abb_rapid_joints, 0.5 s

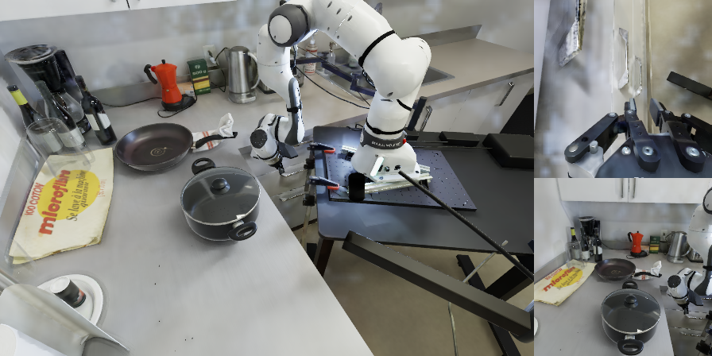R joints -27 62 -1 -118 -91 147 40, 314 -249 284, -26 -49 -83, -47 82 -34, 26. Camera 303 745 1136, 6 -73 -68, -100 -8 0
MoveAbsJ [-26.7,62.4,-1.0,-117.7,-91.3,147.1,39.9], vmax, fine, tool0;
g_MoveTo 25.9;

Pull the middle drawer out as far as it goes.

MoveAbsJ [-24.2,76.7,-4.4,-104.7,-94.0,140.0,51.7], vmax, fine, tool0;
